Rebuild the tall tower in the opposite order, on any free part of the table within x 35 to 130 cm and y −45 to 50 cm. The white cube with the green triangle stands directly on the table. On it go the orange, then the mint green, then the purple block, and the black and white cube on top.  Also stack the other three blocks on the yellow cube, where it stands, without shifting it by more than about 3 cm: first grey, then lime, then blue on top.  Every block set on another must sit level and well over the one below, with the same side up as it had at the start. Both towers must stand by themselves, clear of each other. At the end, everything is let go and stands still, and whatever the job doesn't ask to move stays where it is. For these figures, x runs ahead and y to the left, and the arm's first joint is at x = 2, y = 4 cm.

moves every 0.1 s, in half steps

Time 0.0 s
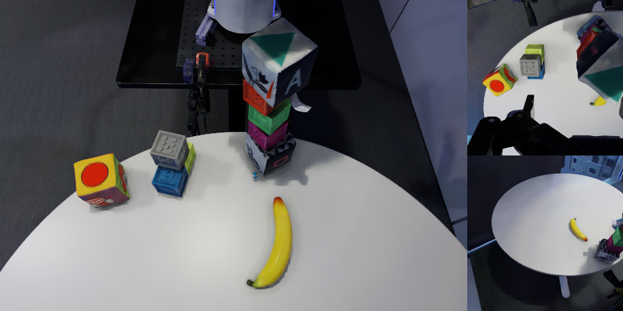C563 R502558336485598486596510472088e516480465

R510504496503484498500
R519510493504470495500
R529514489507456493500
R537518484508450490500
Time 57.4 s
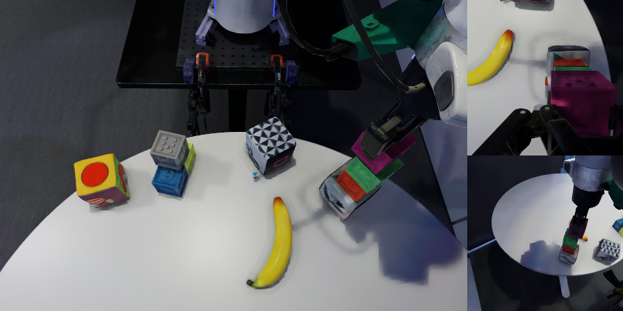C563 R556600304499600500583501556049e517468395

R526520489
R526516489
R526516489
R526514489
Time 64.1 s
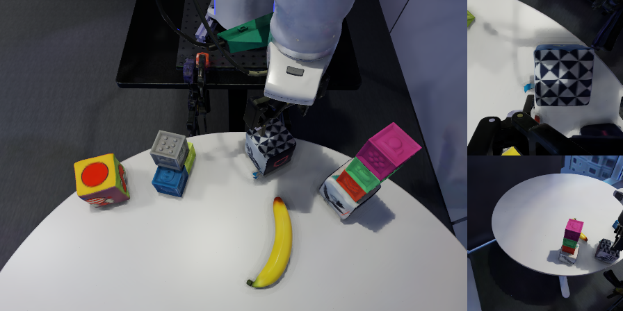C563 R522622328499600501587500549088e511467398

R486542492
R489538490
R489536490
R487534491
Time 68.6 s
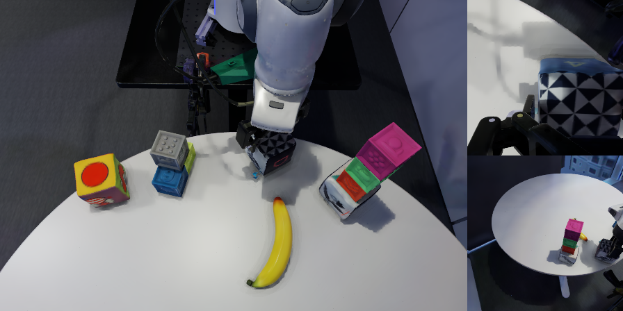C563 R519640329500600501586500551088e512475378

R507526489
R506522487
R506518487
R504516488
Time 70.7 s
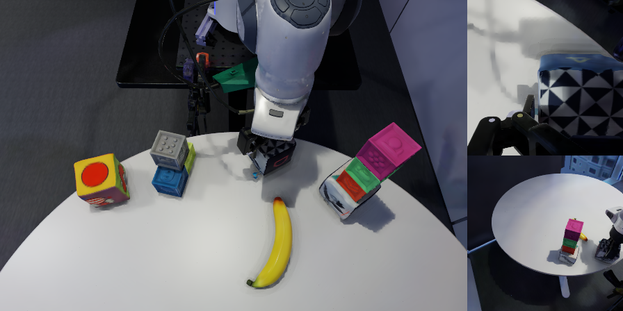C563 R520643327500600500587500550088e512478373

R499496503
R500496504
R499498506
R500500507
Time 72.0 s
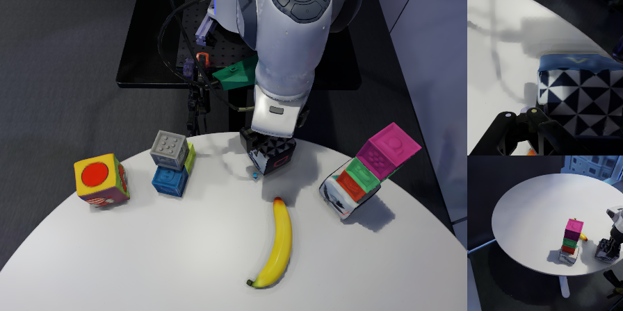C563 R520642327500600499587500550069e512477375

R500504500503500501460
R500504500503500501460
R500504500500500500460
R500504500
R500504500
R500504500
R500504500
R500468500
R500432500
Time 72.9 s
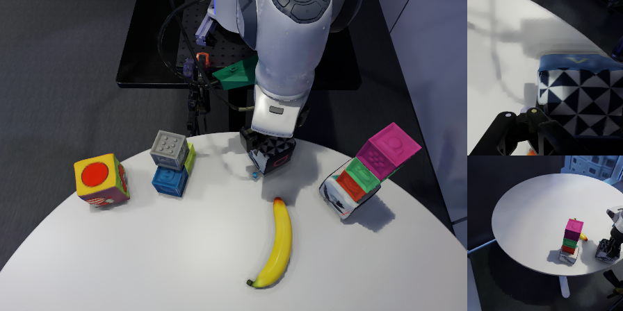C563 R520642328500600500587500550069e512476377

R502384499
R502342496
R502316496497498499490
R500354504
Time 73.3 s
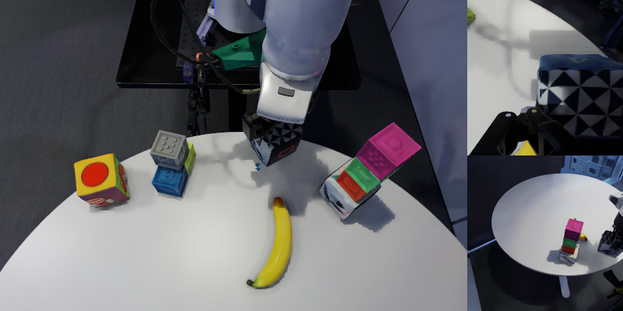C563 R520624326499600502587500550069e511469393

R504358507495496496490
R515362505495494496490
R527354497497494495490
R545342481497492495490
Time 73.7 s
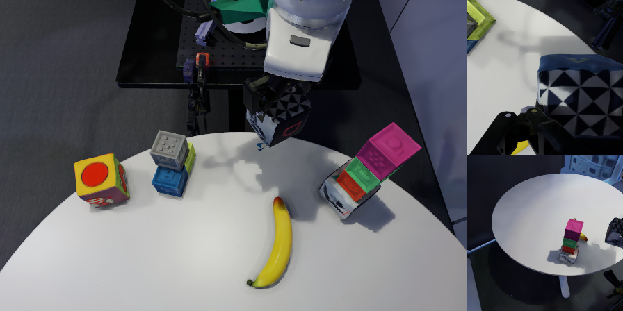C563 R520605326497600502586502551069e511465415

R564336470496492493490
R587342455496492490490
R604356447496492490490
R610388443498494489490
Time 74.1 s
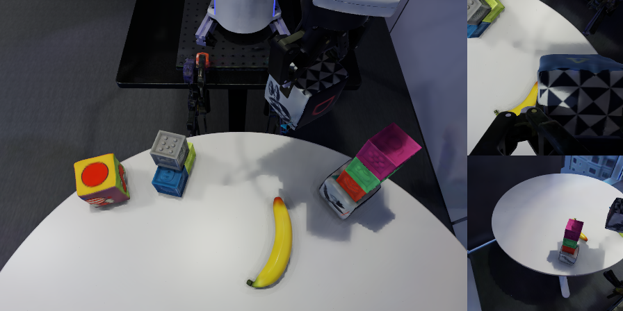C563 R527583321496600500584504554069e511465427

R610418443501496490490
R609442444501496490490
R591466453503496489490
R595484448505496490490
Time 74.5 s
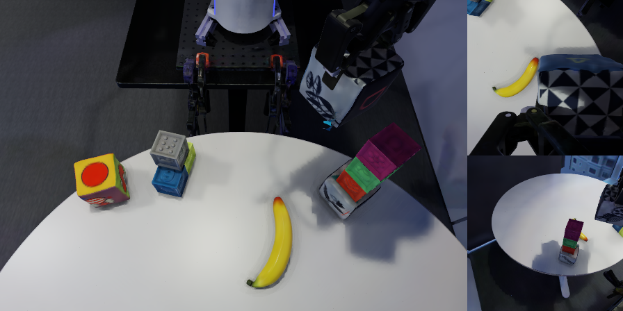C563 R538573315495600497583505555069e512465426

R601496443505498490490
R613500436505498490490
R600502445505498490490
R592514447506496491490
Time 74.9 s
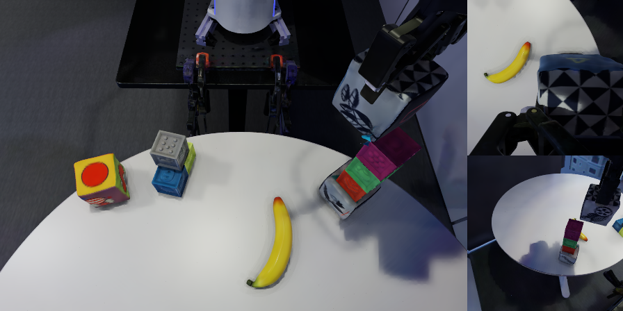C563 R548572309497600498583504556069e513465418

R581520452506496491490
R575524453505496492490
R564520460503496493490
R550526466501496494490
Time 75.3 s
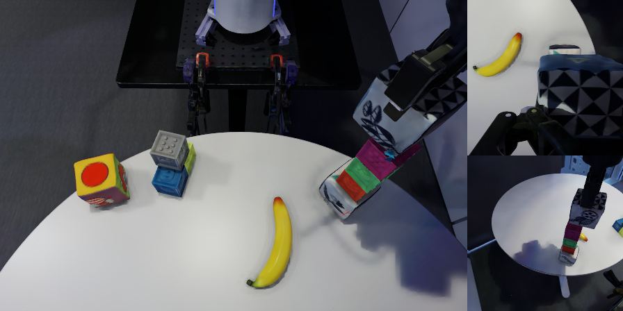C563 R555575306498600500583502556069e515465410

R540528473
R532530475
R530526476
R529526479
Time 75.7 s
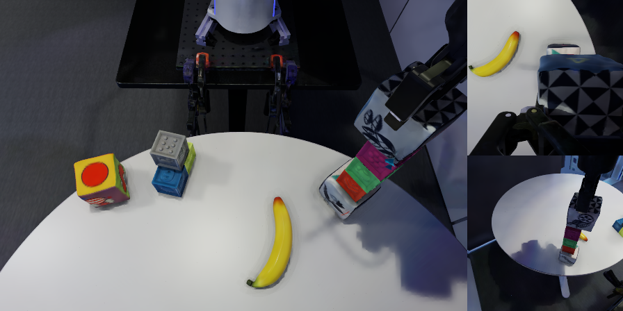C563 R556578305498600501583501556069e515465407

R528526480
R528524480
R527524483
R525522484
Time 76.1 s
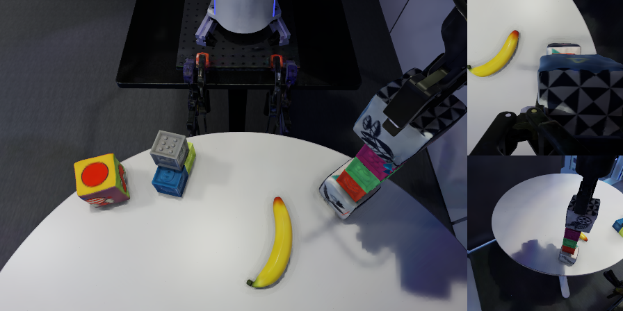C563 R556580304498600501582501557069e515466406

R525518484
R525516487
R525512487
R525510487
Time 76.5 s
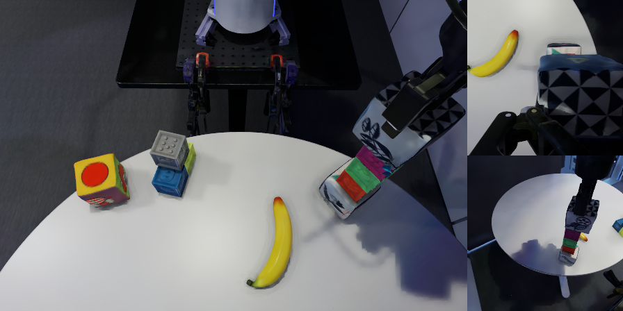C563 R556581304498600501582501557069e515466405

R525510487
R525510487
R521510489
R514508492
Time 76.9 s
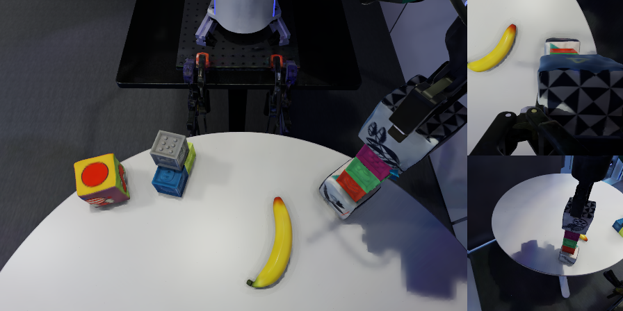C563 R559582303499600500582501558069e516466404

R507504493
R502498496
R501496497
R501494497
R501494497
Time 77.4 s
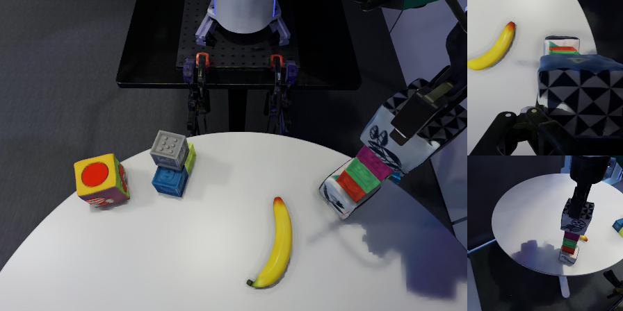C563 R559583302500600499582501558069e516466403

R500496500
hold
hold
hold
R499500503503502501520
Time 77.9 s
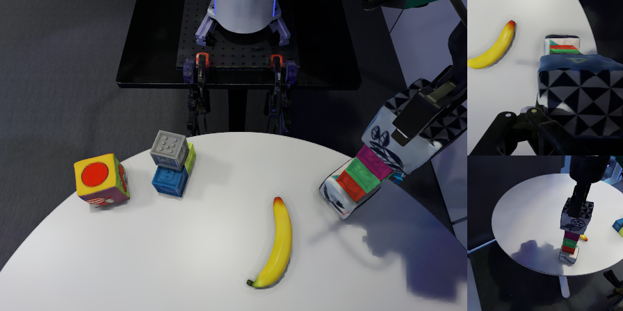C563 R559582302500600499582501558069e516466403

R499500503503502501520
R499500503503502501520
R498500501502500499513
hold
